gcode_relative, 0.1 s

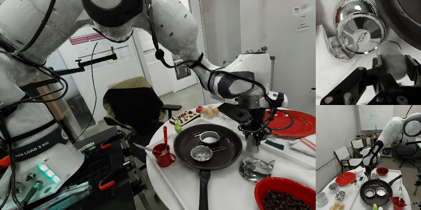R 667 -184 93, -1 0 -100, 30 95 0, 38. Camera 228 -453 506, 31 88 -35, 87 -41 -26

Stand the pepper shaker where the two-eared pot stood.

G91 G1 X-21.6 Y-6.7 Z4.8 A0.0 B0.0 C0.0 S0.0
